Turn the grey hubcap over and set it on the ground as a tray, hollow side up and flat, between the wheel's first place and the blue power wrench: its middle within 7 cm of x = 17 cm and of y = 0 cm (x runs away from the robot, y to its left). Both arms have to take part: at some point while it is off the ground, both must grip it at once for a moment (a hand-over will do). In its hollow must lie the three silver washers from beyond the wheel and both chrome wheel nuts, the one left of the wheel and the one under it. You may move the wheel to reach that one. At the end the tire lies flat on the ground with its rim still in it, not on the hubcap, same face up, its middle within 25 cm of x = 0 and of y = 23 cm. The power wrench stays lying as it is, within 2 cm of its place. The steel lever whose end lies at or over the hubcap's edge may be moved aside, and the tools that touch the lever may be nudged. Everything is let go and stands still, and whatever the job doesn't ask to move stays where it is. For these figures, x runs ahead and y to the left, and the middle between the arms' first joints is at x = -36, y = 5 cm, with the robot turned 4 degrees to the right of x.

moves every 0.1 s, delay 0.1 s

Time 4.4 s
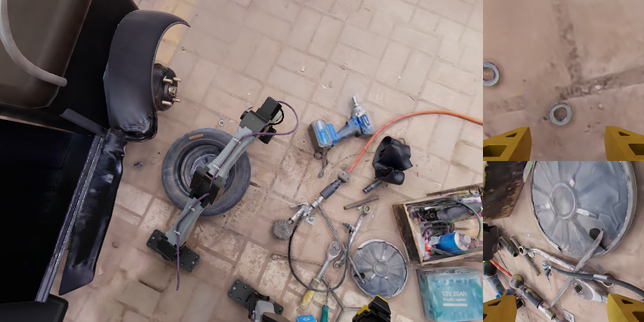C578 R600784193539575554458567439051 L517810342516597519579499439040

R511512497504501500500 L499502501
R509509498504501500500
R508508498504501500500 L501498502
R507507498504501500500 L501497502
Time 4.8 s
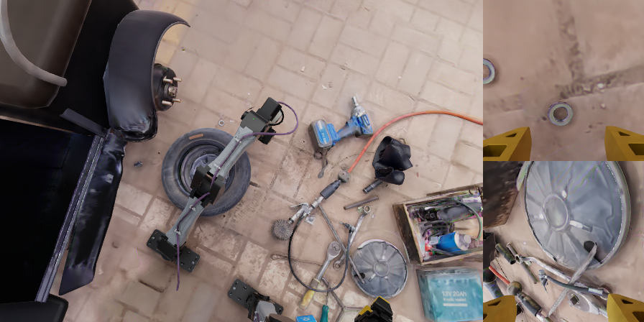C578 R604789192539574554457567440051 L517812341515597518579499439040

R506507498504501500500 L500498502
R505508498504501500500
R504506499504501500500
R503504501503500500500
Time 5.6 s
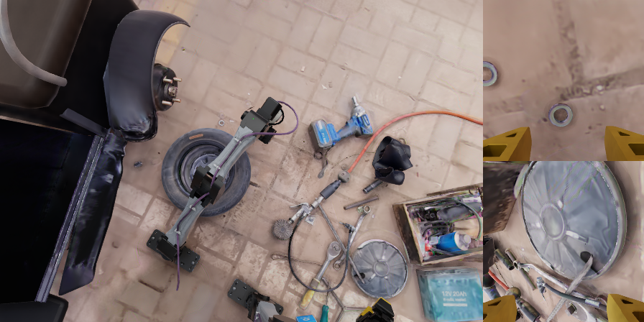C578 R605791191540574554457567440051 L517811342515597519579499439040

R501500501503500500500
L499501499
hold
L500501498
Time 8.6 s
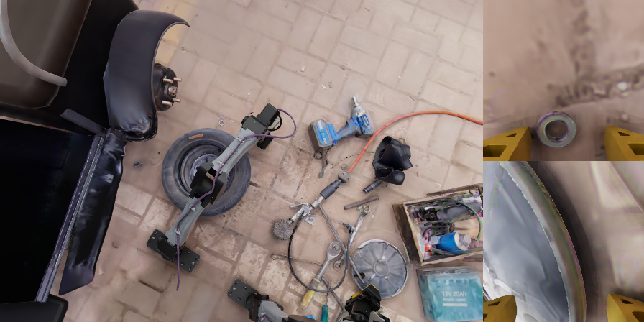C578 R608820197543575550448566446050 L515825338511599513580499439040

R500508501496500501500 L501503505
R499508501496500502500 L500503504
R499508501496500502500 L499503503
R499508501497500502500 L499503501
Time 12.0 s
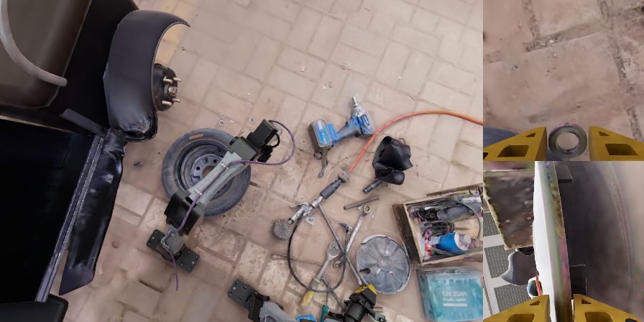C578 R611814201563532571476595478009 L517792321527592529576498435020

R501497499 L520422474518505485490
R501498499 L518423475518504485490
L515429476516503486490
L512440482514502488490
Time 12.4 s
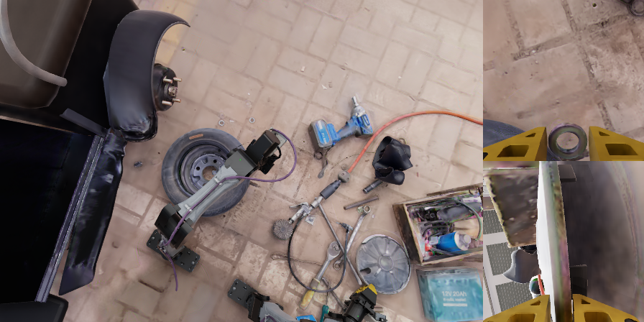C578 R611813201563531571477595479009 L520779313536586535572498431020

L511445485513502489490
L509449485512502490490
R500502499 L509448485512502490490
R500502499 L509447485512502489490
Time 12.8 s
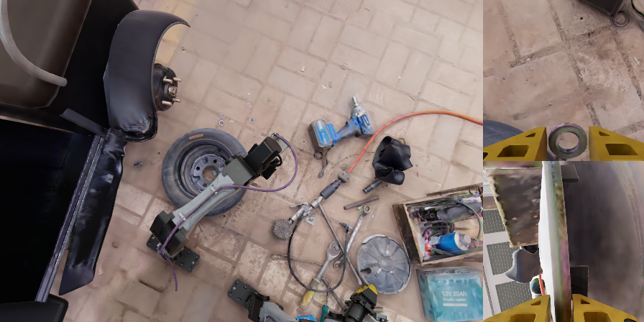C578 R611812201563531571478595479008 L522773309540583539571499430020

R500503499 L508448487512502489490
R500503499 L507451488511502489490
R500503499 L507453489511502490490
R500503499 L507454489510502490490
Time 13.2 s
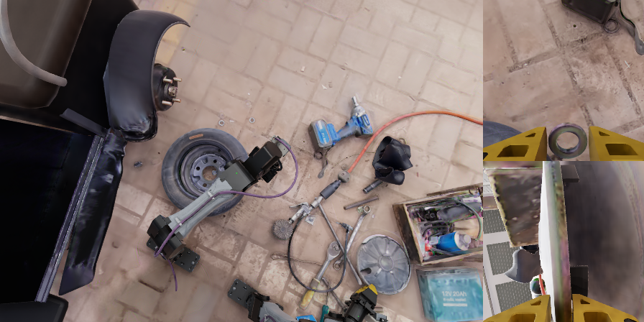C578 R611812201563530571478595479008 L523769306542581541570499429020

R500503499 L507454488510502490490
R499502499 L506453488510501490490
R499502499 L505455490510501490490
R499502500 L505456491510501490490
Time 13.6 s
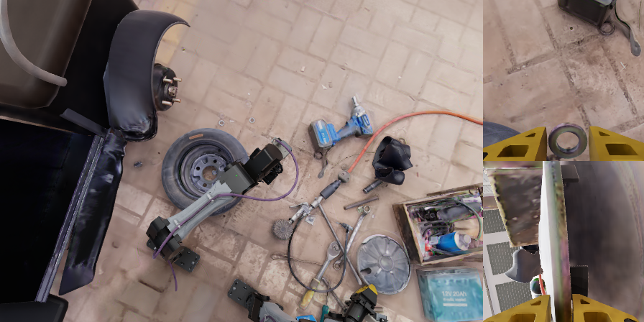C578 R611812201563531571478595479008 L524767305544580541569499428020

R500502500 L504459493509501491490
R500502499 L504460493509501491490
R500502500 L505461493509501491490
R500502500 L505461493509501491490
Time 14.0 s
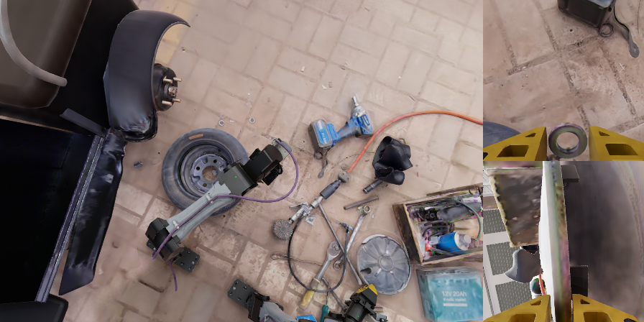C578 R611812201563531571478595479008 L524767305544579542570500428020

R500502500 L504464494508501491490
R500502499 L502473498506500493490
R500502500 L501486501503500496490
R500502500 L501497502
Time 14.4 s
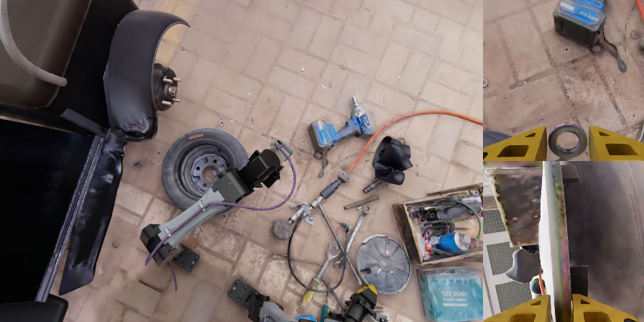C578 R611812201563531571478595479008 L525757303550573547569499427020

R500502500 L502502501
R500502499 L501502501
R500502499 L501502501
L501502501
L501502501
L501502501
L501502501
L501502501
L501502501
L501501500
R498495497498498494492 L502502500
R496489495496496487492
R495483493494495480492
R494477491494493475492
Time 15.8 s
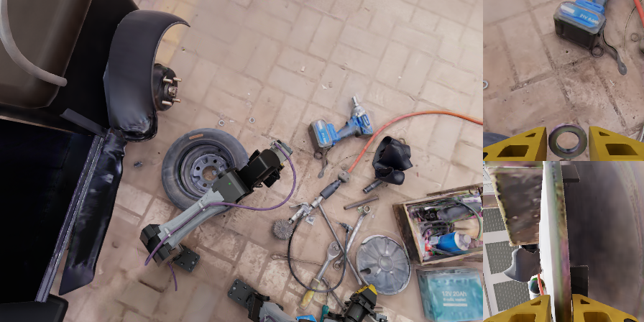C578 R610812201564530571481595477008 L525757303550572547569500428020

R495471491493492471492 L500498500
R497467491492491468493 L500497500
R499464492489489465493 L500498500
R500463493487488463493
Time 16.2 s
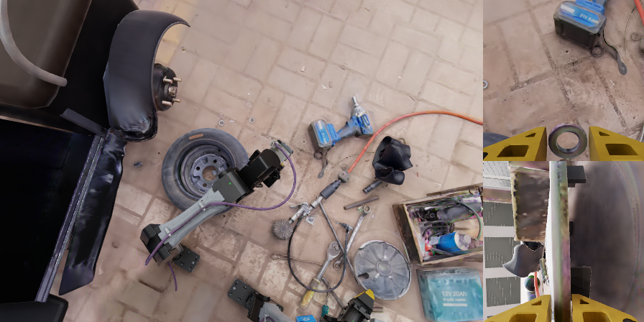C578 R608810197567524571496596472007 L525757303550572547569499428020

R500465494486487463494
R500465495486486463494
R501466496485485463494
R503467495484485464494
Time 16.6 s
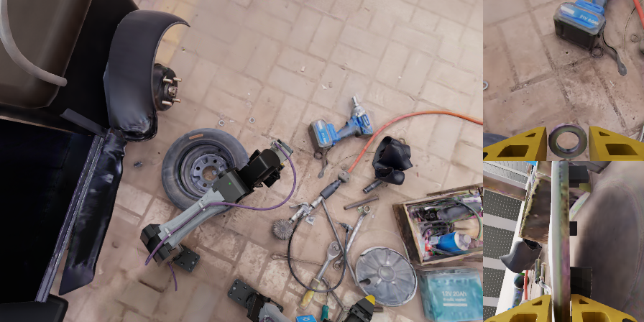C578 R609806193568518571515591461007 L525757303550572547569499428020

R506466494482485463494
R507466493481486463494
R505468494482486465494
R503471496483487468494
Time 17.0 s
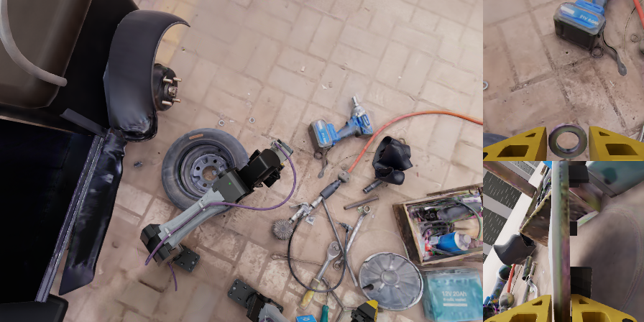C578 R611802189568514572537579450007 L525757303550572547569499428020

R501468498482486469494
R500465500481486468494
R496454506480486467494
R494444510479487465494
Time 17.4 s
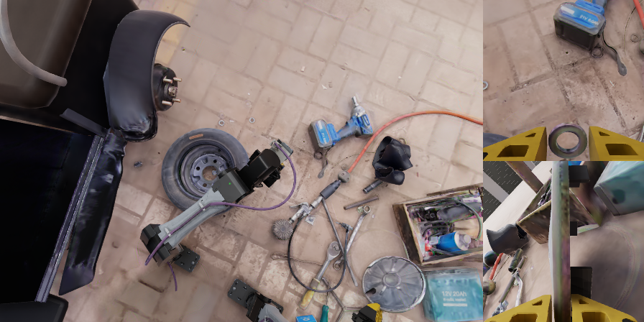C578 R611800187566512575553563443007 L525757303550572547569499428020

R492437514479488464494
R490436518480487465494
R487443523482486467494
R485449529483485469494
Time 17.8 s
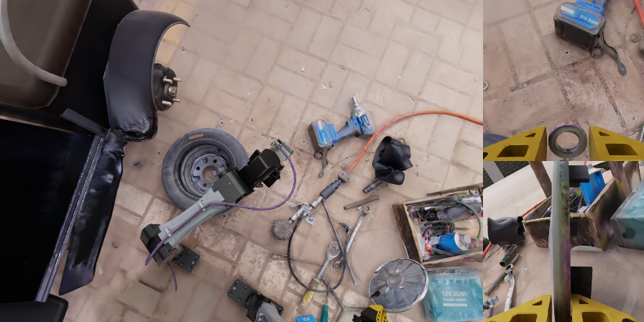C578 R610788189565511575567537436007 L525757303550572547569499428020

R483455534484483470494
R480460537485482470494
R477466541486481471494
R474471544487480471494
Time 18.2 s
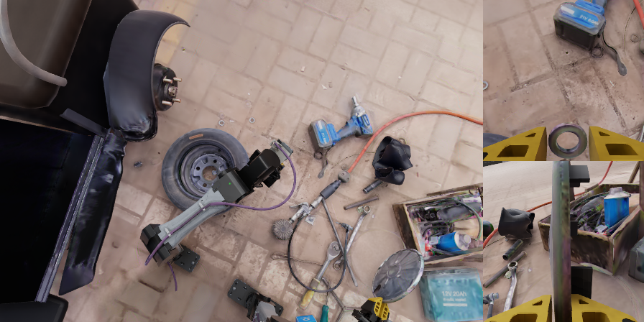C578 R607779197559511580579513440007 L525757303550572547569499428020

R471475547488479472494
R470477547489478472494
R470478547489478471494
R469478546490478471494
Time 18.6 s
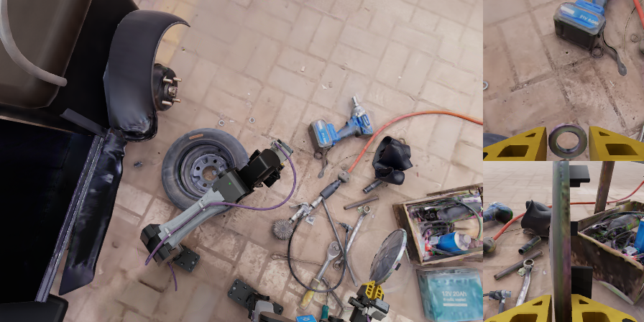C578 R601777211548511587588491453007 L525757303550572547569499428020

R469479546491478471494
R469480545491479471494
R469482544492480472494
R469483543493481472494
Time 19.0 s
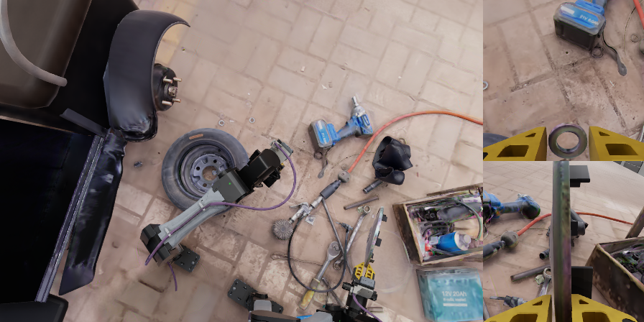C578 R594776225534513593591470471007 L525757303550572547569499428020

R478482529496486477494
R478483528497486476494
R476484531498486475494
R479483525499488478494
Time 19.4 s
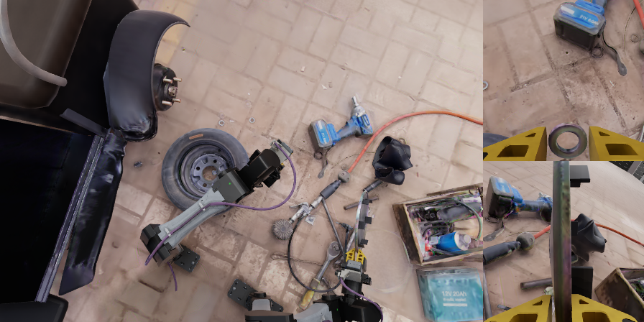C578 R588777235525516596588455485007 L525757303550572547569499428020

R475483530500486477494
R476481531500486474494
R480481526501488477494
R476480530502487475494
